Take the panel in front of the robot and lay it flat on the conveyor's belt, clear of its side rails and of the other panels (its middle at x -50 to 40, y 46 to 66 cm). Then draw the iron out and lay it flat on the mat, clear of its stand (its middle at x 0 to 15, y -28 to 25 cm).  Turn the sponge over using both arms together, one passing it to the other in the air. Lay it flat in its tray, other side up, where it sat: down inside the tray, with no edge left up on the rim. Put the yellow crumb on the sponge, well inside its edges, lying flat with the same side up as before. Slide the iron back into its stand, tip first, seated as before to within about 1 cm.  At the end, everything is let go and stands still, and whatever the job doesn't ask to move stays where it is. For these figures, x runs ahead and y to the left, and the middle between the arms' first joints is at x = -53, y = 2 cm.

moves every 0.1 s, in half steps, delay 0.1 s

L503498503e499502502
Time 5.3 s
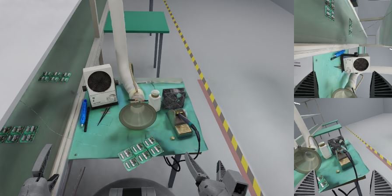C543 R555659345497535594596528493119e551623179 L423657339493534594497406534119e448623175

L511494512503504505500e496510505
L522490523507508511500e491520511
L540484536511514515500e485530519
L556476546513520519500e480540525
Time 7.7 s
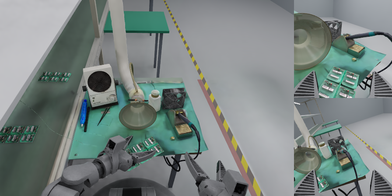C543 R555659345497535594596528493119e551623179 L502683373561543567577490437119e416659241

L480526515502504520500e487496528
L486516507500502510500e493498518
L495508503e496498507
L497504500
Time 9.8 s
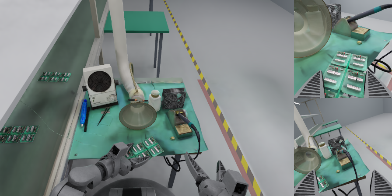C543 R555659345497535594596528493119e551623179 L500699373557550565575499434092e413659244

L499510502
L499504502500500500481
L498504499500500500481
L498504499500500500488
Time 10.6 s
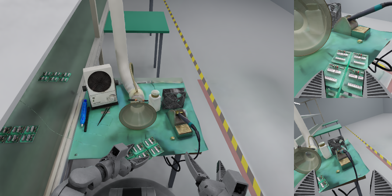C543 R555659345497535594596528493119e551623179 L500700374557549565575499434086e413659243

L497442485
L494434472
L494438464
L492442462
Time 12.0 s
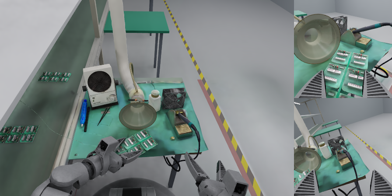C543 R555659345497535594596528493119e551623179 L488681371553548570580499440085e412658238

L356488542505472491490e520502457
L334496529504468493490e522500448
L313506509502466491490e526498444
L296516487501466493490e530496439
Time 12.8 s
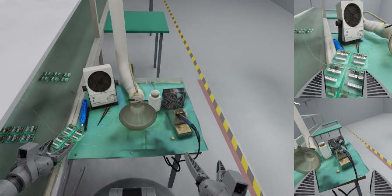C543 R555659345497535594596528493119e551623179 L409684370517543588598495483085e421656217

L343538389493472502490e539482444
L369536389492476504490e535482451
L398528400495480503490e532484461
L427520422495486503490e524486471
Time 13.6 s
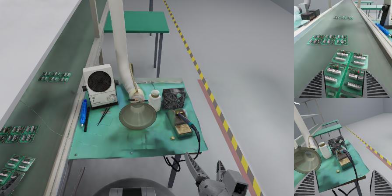C543 R555659345497535594596528493119e551623179 L368693339493550587600499509085e431651203

hold
hold
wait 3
R500500510494498498500 L500508500
R498498522490494497500 L500518500
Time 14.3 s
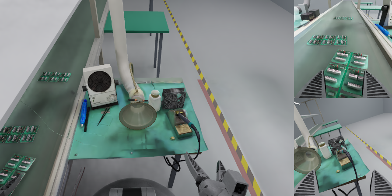C543 R555659345497536593596527492119e552625181 L368693339493549587600499508085e431651203

R495490537487492494492 L502524501
R496488543485490493492 L500524500e490492490
R492480550486488491492e546640683 L497524497e486490486
R494478552485488490500e560618716 L495526496
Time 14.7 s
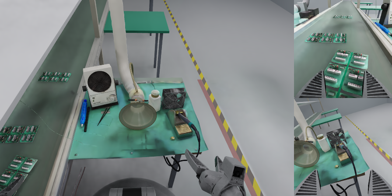C543 R554661350493548588597524494109e558644199 L369697339494549587600498508085e431651202

R500480557485488487493e604572710 L497518500
R504478561483488486495e714480656 L499508502
R512478564480488483492e793380620 L497502500499500502518
R511490559474488484495e798302611 L497500500499500502518e485492490
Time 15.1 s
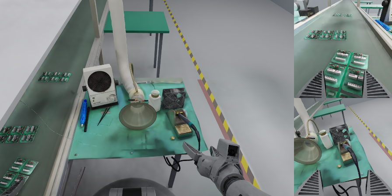C543 R552658358489556582598520499098e577652227 L369700339494549587600498508087e430650201

R508500556470488483493e738290629 L497498500499500502513e482490488
R510500560468488482495e676290645 L497498497
R510494563471488481492e619304648 L498474499
R512486567476490482495e570324635 L497450500
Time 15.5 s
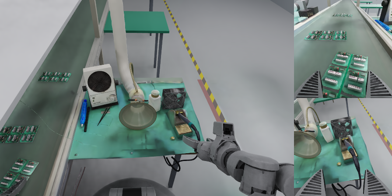C543 R552659365487569571599515504087e612627245 L369699339494549587600499508101e428648200

R508480559483490486493e531356606 L515440504502502501494
R505484548486492489495 L536442506503506500494
R504492532488494493500 L535456505504506498500e494488482
R506466546494494492495e492492579 L542466506504508498488e498486480
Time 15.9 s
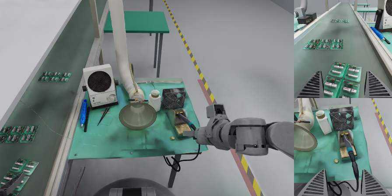C543 R552661372488580558599509509078e619603264 L373687340496547588600499505095e427647198

R506450559495494493495e487494588 L550470505504508501487
R499448561494492495500e486478595 L562466510506510499495
R495446566492490494495e483460600 L565464509508512499489
R495446569491488492495e480444603 L565464509508512499488
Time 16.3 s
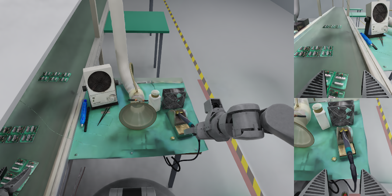C543 R553663375489585552599507510071e618603274 L384680342502544590600498499079e428645195

R495444571489488491500e475432606 L562466510507510501494e501484480
R497446576488486490500e468428608 L564464511507510501488e494482479
R499448577489486488500e462428609 L559464507507512501488
R502450577489486488500e456430606 L559464510507512501495
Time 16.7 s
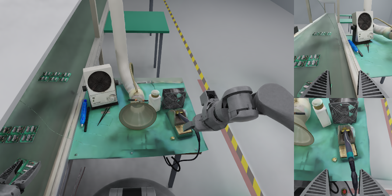C543 R553664381489589543599506514067e615598287 L397673344510538592600498490059e430643192

R501458574490488490493e451442597 L564464511506512499489
R492464569494490492493 L564462511506510499489
R489496545491492495500 L562466510507510498494
R492520532488492495500 L559468510508510499488e487486487
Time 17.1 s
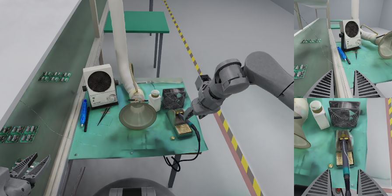C543 R553660393492593535598501521059e607590303 L410665347518534593598498482044e430642191

R496528527490494497500e462480543 L558466509507510501488e482486488
R497526523493496496500e469476534 L549472507506510502495
R497502526497496497500 L536478506504508501500
R498504519 L531480507503506500490
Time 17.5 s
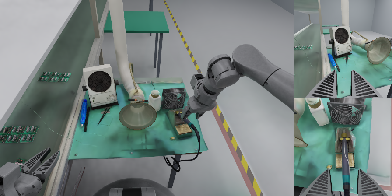C543 R553665397493596528597500524059e600588311 L421659348524529593597499475031e428640189

R500512510497498497500 L530482504503506500490
R499512507e488476511 L526486503503504500495e487494497
R499512504497498497500e491470508 L522490505e485492496
R499488520 L515492504502502501500
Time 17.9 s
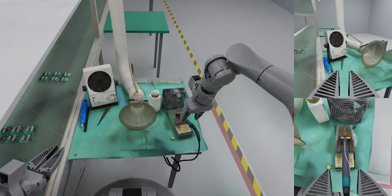C543 R553669398494597525597500526059e597586314 L427656349527527592596499472021e427640189

R499492517 L512492502
R502504507498500499500 L512494502
R502504504e493482505 L509494502502502501500
R502506501e496480505 L506498502
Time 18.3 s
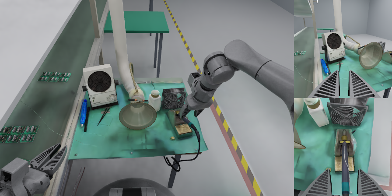C543 R552669400494597524597500526059e595584315 L429654350529526592596499470021e426640189

R500492513 L506498502
R501496511 L506496502500502500500
R503502505
R503502503
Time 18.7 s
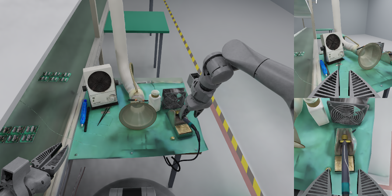C543 R552669401494597525597500526059e595582316 L431653350530525592595500469021e426640189

hold
hold
hold
hold
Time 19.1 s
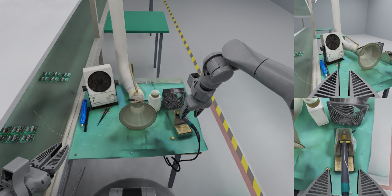C543 R552669401494597525597499526059e594582316 L431653350530526592595499469021e425640189

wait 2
R499520507498498499500
R499538514
R494544511
R492540509
R494530508
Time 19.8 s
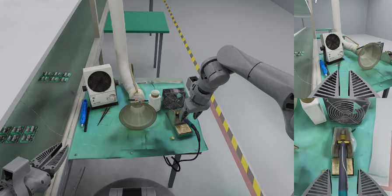C543 R553676403495597524596498527059e592585317 L431653350530526592595499469021e425640189

R493522505
R493510505500500503460e499492502
R495502503500500503460e500488500
R498490509503500500461
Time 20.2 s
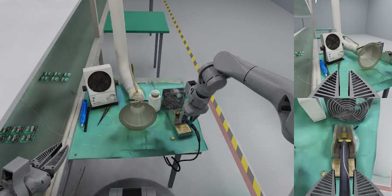C543 R552681403494597523596500527031e591586318 L431653350530526592595499469021e425640189

R498490506503500500479
R497494503500500500480
R496494502499500502480
R494494501
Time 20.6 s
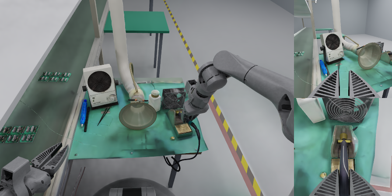C543 R552680404494597524596499527021e591585318 L431653350530526592595499469021e425640189

R498494499497500500490
R500494497493500499490
R499494494493500499490
R499496494
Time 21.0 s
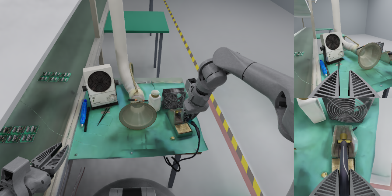C543 R552679404494597522596500526021e589584319 L431653350530526592595499469021e425640189

R503496487496500499490e500478500
R505494481e507472495
R504480485
R506480484498500499490
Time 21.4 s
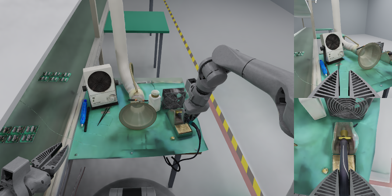C543 R552677402495598519596500527021e589581319 L431653350530526592595499469021e425640189

R512480473
R515478460
R518474453
R520474451e541468463
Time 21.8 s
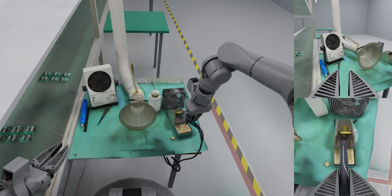C543 R554673396495598518596500527021e594578316 L431653350530526592595499469021e425640189

R518474453e538470464
R512468466
R511478471
R509490479
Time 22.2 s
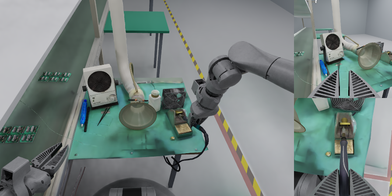C543 R556667387495598519596500527021e601573309 L431653350530526592595499469021e425640189

R508476481
R510458475503500500490
R510470482
R506490492e506486489
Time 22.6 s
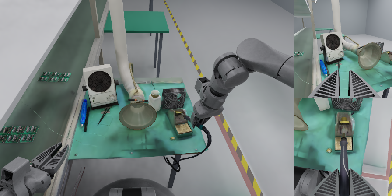C543 R557662383495598520596499527021e604571305 L431653350530526592595499469021e425640189

R505504494e500488497
hold
hold
R504504501
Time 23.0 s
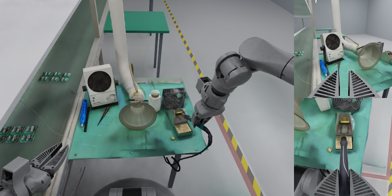C543 R557661382495598520596500527021e605569304 L431653350530526592595499469021e425640189

R503504500
R504504498
R503502500
hold
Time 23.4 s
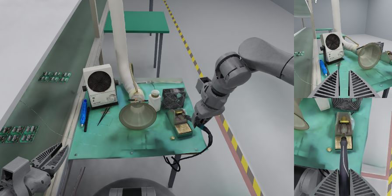C543 R558661382495598520596499527021e605569304 L431653350530526592595499469021e425640189

hold
hold
hold
R478508482505494504490
R457518464511488506490
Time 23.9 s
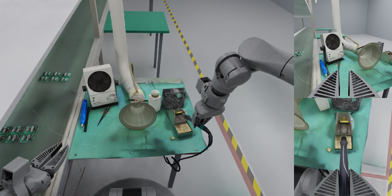C543 R557662382495598520596499528021e606570303 L431653350530526592595499469021e425640189

R442520457512486510490
R439516460514486511490
R438518459514486511490
R460512473509492508490
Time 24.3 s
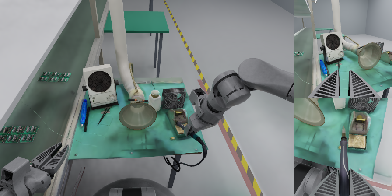C543 R547666374488595528593501538021e611575296 L431653350530526592595499469021e425640189

R456514482508492506490
R442520486512488507490
R430526478514484509490
R453516485508490506490
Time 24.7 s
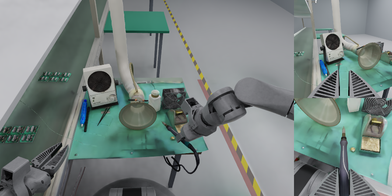C543 R538670370481592534589502545021e614579292 L431653350530526592595499469021e425640189

R451518493506492508490
R439524504511490509490
R427532497511486509490
R450522495506490505490
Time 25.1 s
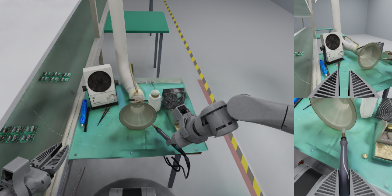C543 R527675370474589538586502552021e614582291 L431653350530526592595499469021e425640189

R450522495506492505490
R439528502511490506490
R427536494509486508490
R450526492503490505490
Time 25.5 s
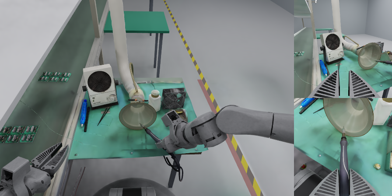C543 R517679371468585543581501558021e613585294 L431653350530526592595499469021e425640189

R451526493503490505490
R441528503511490506490
R430536500509488508490
R453526495503492505490
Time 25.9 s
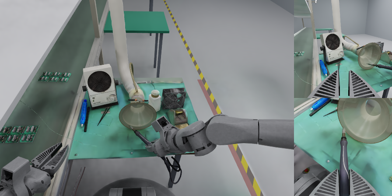C543 R506684371462581545577500564021e610588298 L431653350530526592595499469021e425640189

R458528504505494504490
R448534516507492504490
R444540514506492505490
R458528510503494505490e480534517
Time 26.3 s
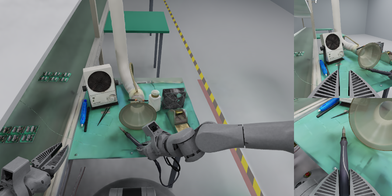C543 R496690373457578546573499568021e606592303 L431653350530526592595499469021e425640189

R469522513e481530513
R476524514500498500490
R477522512
R479512513502498501490
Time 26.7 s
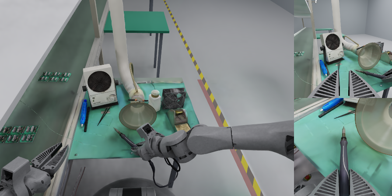C543 R491696376456577546571499570021e602597307 L431653350530526592595499469021e425640189

R481508513
R484506513
R485502511503498503490
R491502508
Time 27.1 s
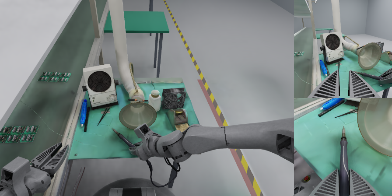C543 R488698378455577546570499571021e599599309 L431653350530526592595499469021e425640189

R495506503
R496508502
R497510500
R497506500
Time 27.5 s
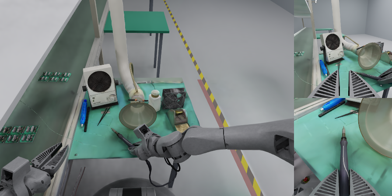C543 R487699379454576546570499571021e599600309 L431653350530526592595499469021e425640189

hold
hold
hold
hold
hold
